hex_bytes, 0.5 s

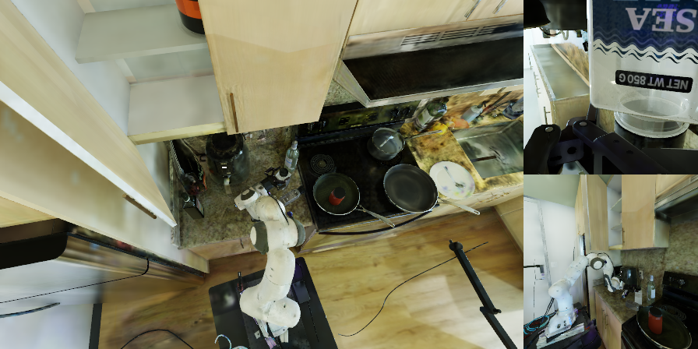R 132 1296 656, 81 -6 58, -58 0 82, 83. Camera 1446, 0 90 44, 100 0 0

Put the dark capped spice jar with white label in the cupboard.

8008008007FF7FA7F0A8A
